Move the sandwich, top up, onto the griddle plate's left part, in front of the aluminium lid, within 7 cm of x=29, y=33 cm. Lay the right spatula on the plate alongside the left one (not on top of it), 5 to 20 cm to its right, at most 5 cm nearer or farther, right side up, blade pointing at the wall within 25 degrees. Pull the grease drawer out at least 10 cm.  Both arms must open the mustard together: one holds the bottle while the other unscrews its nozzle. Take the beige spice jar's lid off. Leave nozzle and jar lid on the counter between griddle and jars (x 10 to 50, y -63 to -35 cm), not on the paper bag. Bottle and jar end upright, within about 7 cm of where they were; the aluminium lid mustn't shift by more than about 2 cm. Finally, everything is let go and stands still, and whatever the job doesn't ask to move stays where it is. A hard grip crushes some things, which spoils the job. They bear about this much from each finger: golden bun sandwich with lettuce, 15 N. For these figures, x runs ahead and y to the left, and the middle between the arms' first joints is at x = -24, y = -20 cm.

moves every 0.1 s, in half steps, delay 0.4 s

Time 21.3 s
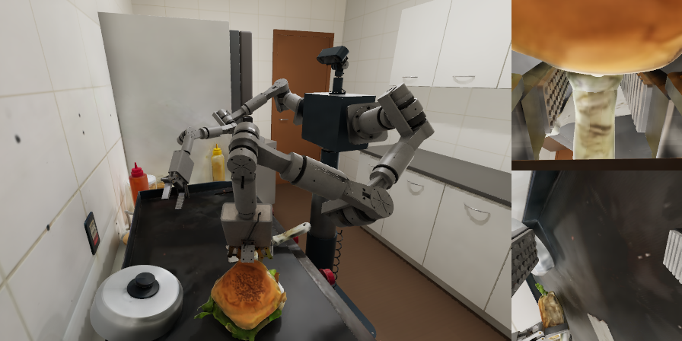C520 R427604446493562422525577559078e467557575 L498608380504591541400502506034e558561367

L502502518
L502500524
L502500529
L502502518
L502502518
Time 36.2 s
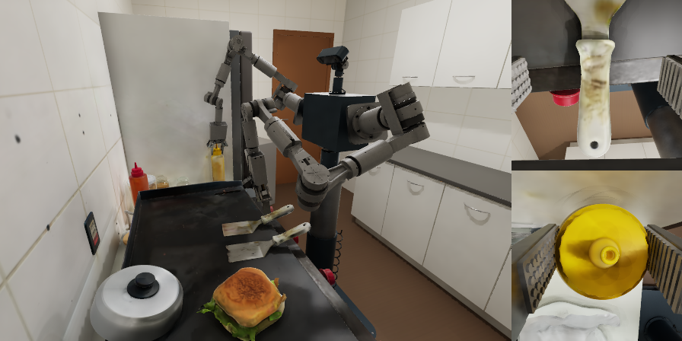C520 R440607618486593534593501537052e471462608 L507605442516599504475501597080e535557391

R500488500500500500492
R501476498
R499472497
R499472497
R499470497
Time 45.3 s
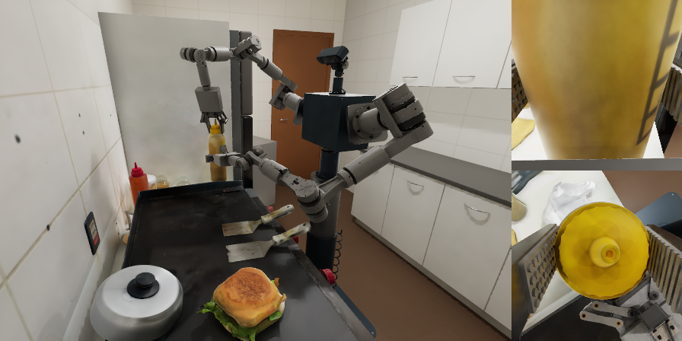C520 R455558538508593537597501476052e483471569 L453586540457517589590500544071e537576411

R500500500500486500490 L500500500500500500492
R498500499500470500490
R498498499501460498490
R500496500501460498490
R500496500500462500490
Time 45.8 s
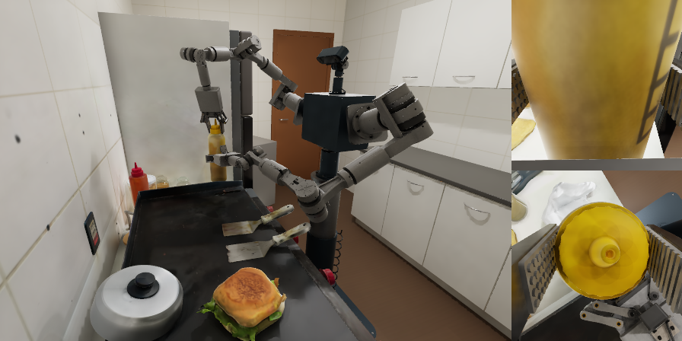C520 R455558538507593537597501478052e484471569 L453586540457517589590500544071e537576411

R499496502500462500490
R500498500500462500490
R500498500500462500490
R500496500500462500490
R500496500501460498490
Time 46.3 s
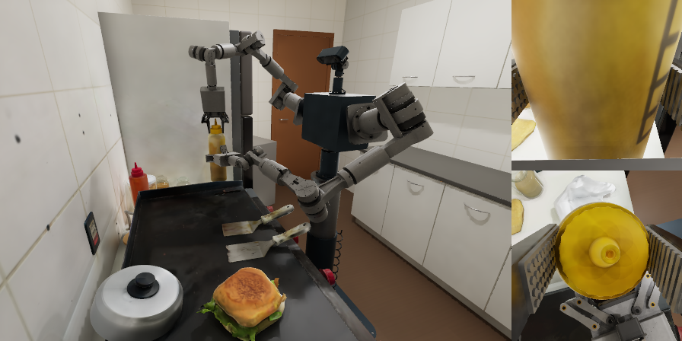C520 R454558538494593537599501515052e488465571 L453585540457517589590500544072e537576411

R500496500500462500490
R499498502500462500490
R500496500500462500490
R500496500500462500490
R502498501500462500490
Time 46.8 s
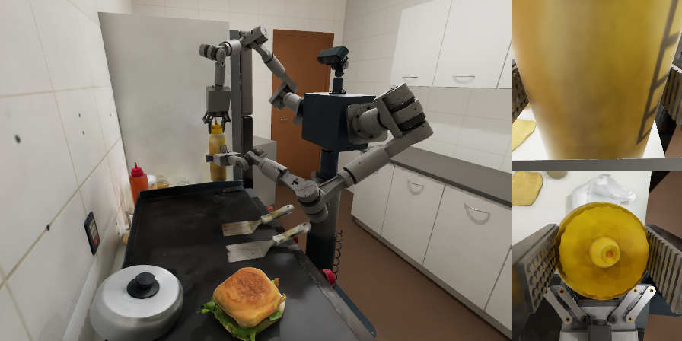C520 R454557537481593533588501548052e491459576 L453585540457517589590500544072e537575411

R500496500500464500490
R500496500501464498490
R500498500500462500490
R500498500500462500490
R502498501500462500490
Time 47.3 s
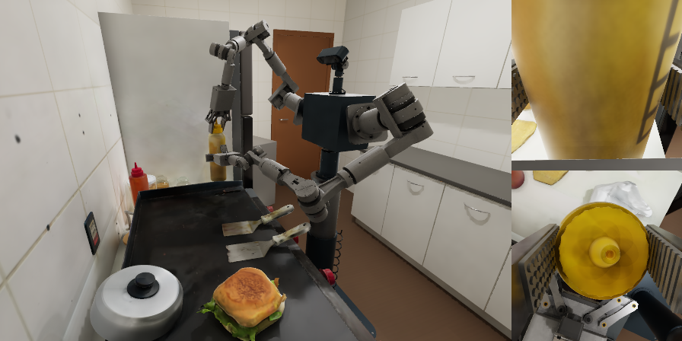C520 R454557537472593525568501573052e493454582 L453585540457517589590501543072e537575411

R500498500500464500490
R499498502500464500490
R502498501500462500490
R502498501500462500490
R499498502500464500490
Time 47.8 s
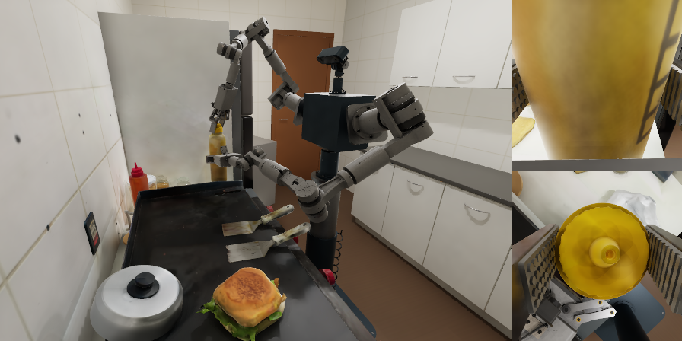C520 R454556537465593513535501594052e492450592 L454587540457518589590500543072e537576411

R499500502501464498490
R502500501501462498490
R502498501500462500490
R501498503500464500490
R500500500500464500490
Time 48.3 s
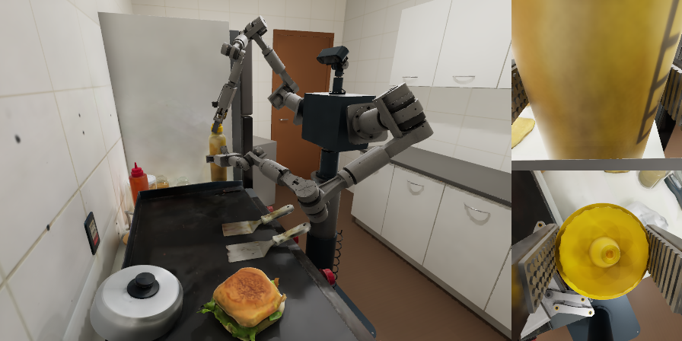C520 R453555536463593499500501600052e490448602 L454587540457518589590501543072e537576411

R500500500500464500490
R501500503500464500490
R499500502500464500490
R499500502500464500490
R501488503500478500490
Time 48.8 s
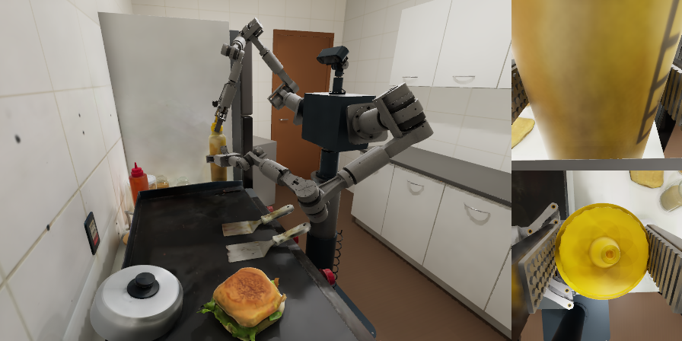C520 R454555536464593488469501595052e486449612 L454587540457518589590500543072e537576411

R499478502499492497490
R497478501500494500490
R498482499
R494486498
R489490496
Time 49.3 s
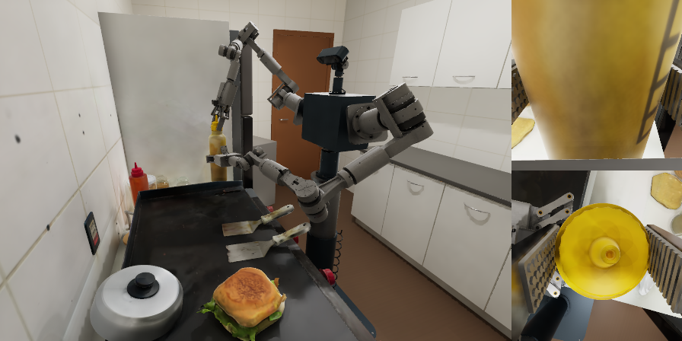C520 R454553536470593478443501582052e482452622 L453587540457518589590499544072e537576411

R487492495
R488492493
R489494494
R491494497
R491496497
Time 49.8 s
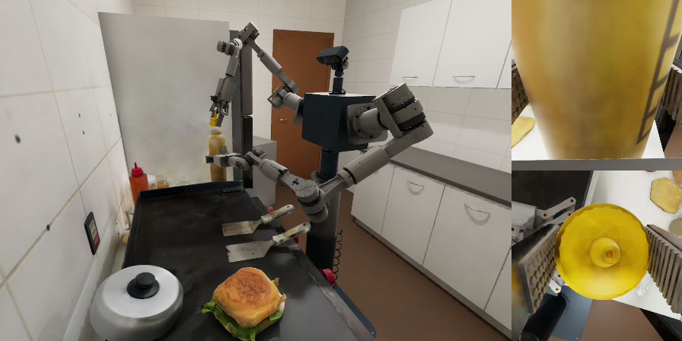C520 R452549535470593477443501582052e482452623 L453587540457518589590500544072e537576411

R492496497
R492496497
R494496498
R494496498
R494498498
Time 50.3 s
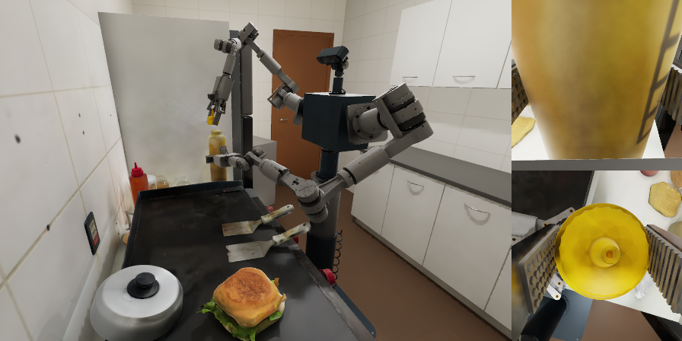C520 R450547534470593477443501582052e481453622 L453587540457518589590500544072e537576411

R494498498
R496498500
R496498499
R496498499
R496498499
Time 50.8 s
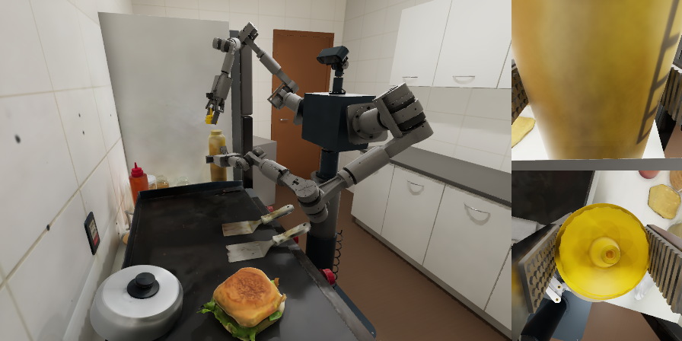C520 R449546533470593477443501582052e481453622 L453587540457518589590500544072e537576411

R496498499
R496498499
R496498500
R496498499
R494498498
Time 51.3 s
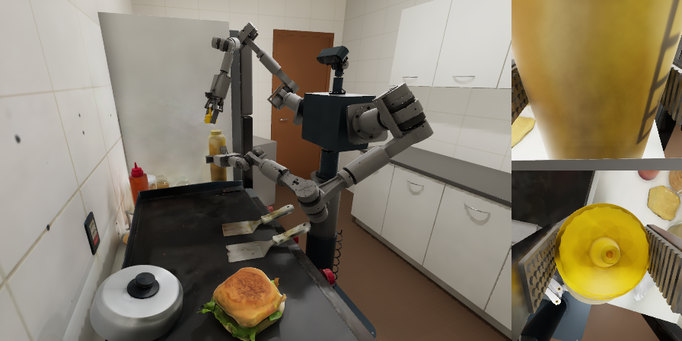C520 R448546533470593477443501582052e481453622 L453587540457518589590500544072e537576411

R494498498
hold
hold
hold
hold
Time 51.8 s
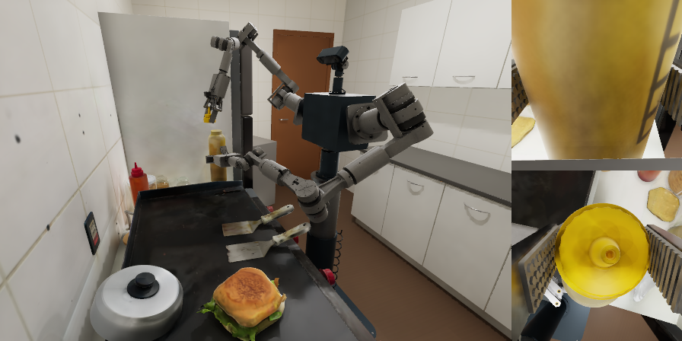C520 R446545532470592477443501582052e480453621 L453587540457518589590500544072e537576411

hold
R492508497501502498490e495504496
R472530490500508496490e483514477
R445562482499518491490e470528455
R421598477502528490490e456546433
R401632479502532490490e446568416
R388660486503534491490e439590410
R380684501505538493490e441610406
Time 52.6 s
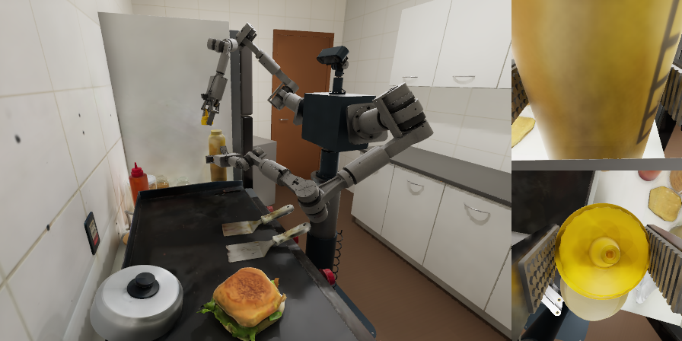C520 R441551530472593479448504585052e476458615 L453587540457518589590500544072e537576411

R386704509505538498490e445630407
R396714523508534501490e453646414
R414714530507528505490e466656426
R432706535504524506490e480656439
R453688534504518506490e493650450
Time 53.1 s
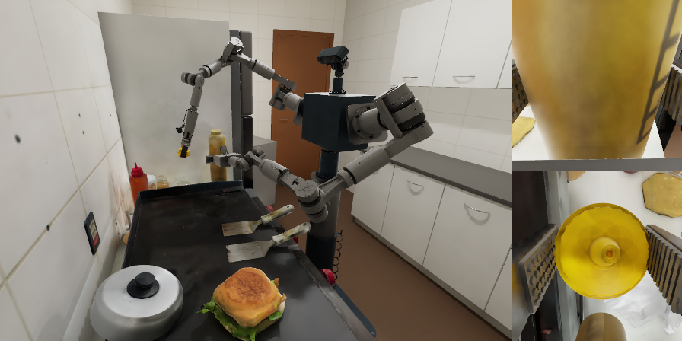C520 R410593526472595489480505598052e464482594 L453587540457518589590500544072e537576411

R468662529504514508490e503636463
R484632520502510505490e510614474
R494598515500506504490e511584483
R499556508e507548492
R500522504e503518499
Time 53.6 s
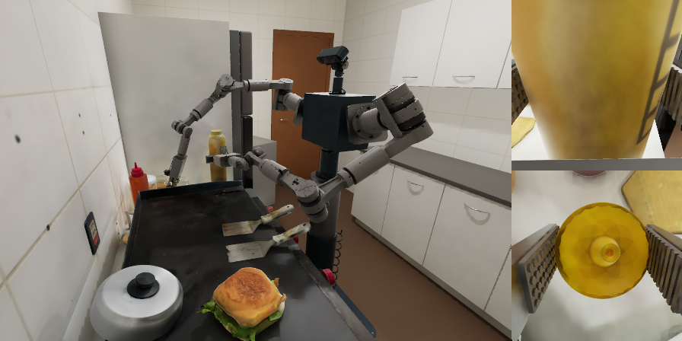C520 R392643534465593499501501600052e458516579 L453587540457518589590500544072e537576411

R499504502
hold
hold
hold
hold
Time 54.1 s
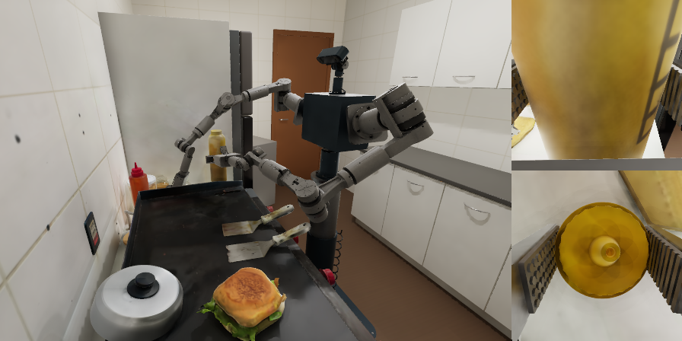C520 R391656536463593501503501600052e459532576 L453587540457518589590500544072e537576411

R500512500
R500524500
R500524500
R501524498
R501528498
R502526501
R502512501500500500519
R502504501500500500519
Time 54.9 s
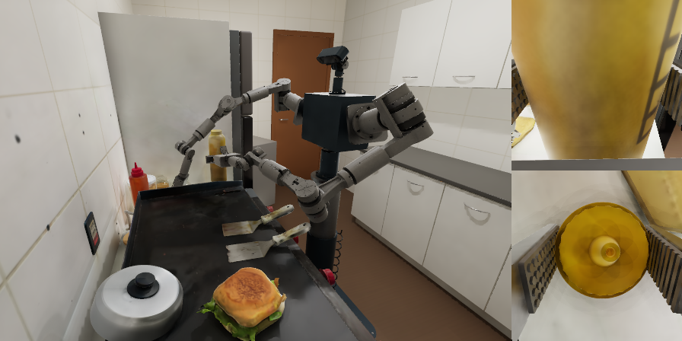C520 R390660536462593501503501600052e460535576 L453587540457518589590500544072e537576411

R500500500500500500516
R500500500500500500505
hold
hold
hold
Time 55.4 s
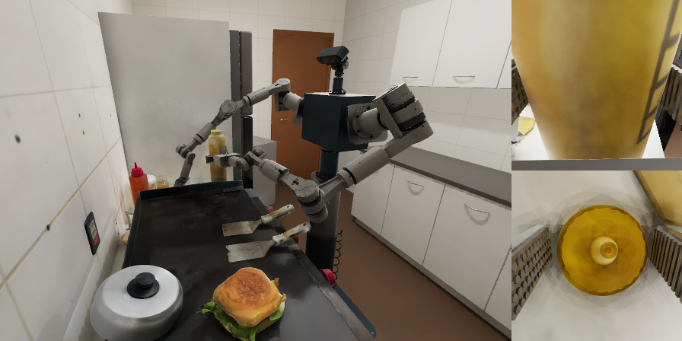C520 R391664536462593501503501600066e461540575 L453587540457518589590500544072e537576411

R500488500500500500512
R500476500500500500512
R498470499500500500510
R498470499
R498470499
R498470499
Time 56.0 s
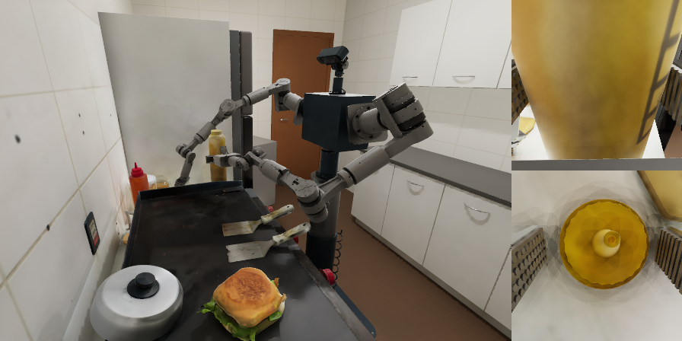C520 R392663536463593501503501600072e461538575 L453587540457518589590500544072e537576411

R498476499
R500476500
R500474500
R498470499
R498470499
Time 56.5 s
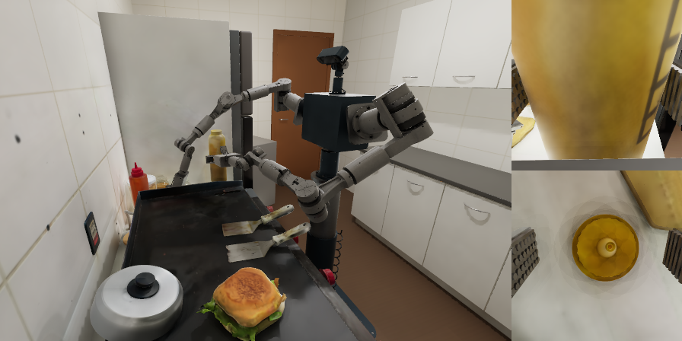C520 R391655535463593500503501600077e459530576 L453587540457518589590500544072e537576411

R498470499
R500472500
R500478500
R500490500
hold
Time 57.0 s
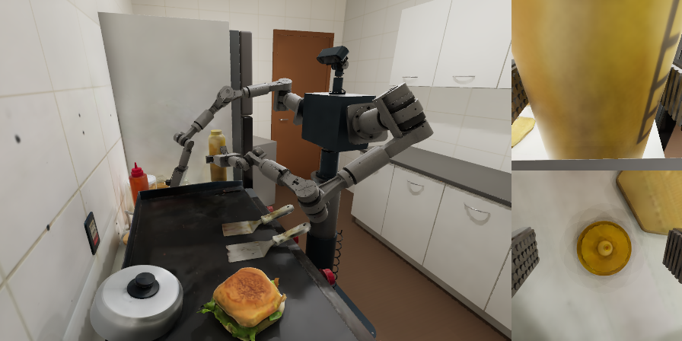C520 R391647535463593500503501600077e458523577 L453587540457518589590500544072e537576411

hold
hold
R503488497500504500500e500490500
R516452491499510497500e503462499
R533406480496518494500e508422501
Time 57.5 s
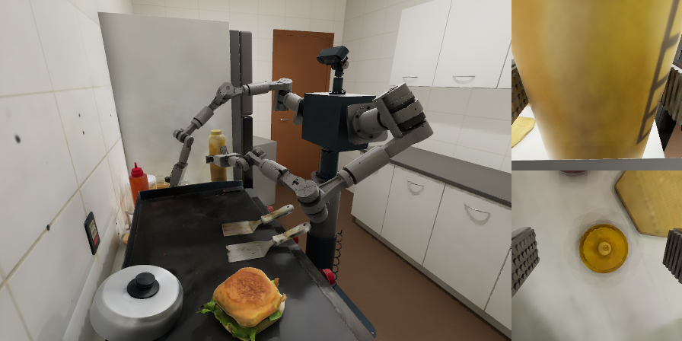C520 R391645535463593500503501600077e458517577 L453587540457518589590500544072e537576411

R550362474495526492500e516390504
R572328473496528492500e526368510
R589304477498530495500e540354519
R604292489499528497500e554350528
R613290505500526500500e562354540
R616302521502524505500e570368547
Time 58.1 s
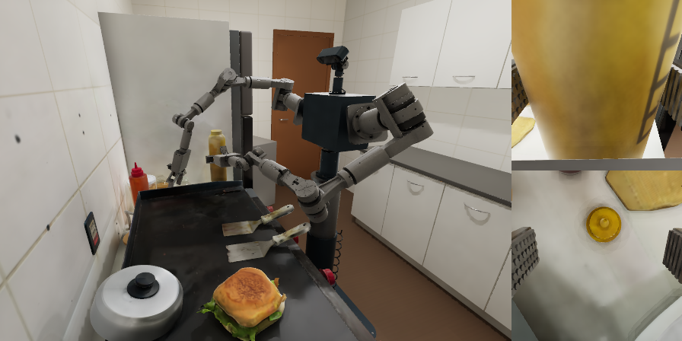C520 R401623533468595505520502598077e461502578 L453587540457518589590500544072e537576411

R607324533504520508500e569388549
R592354538503514510500e564410547
R569390534503512510500e551436540
R541436521502506507500e532464522
R514476507e513486511
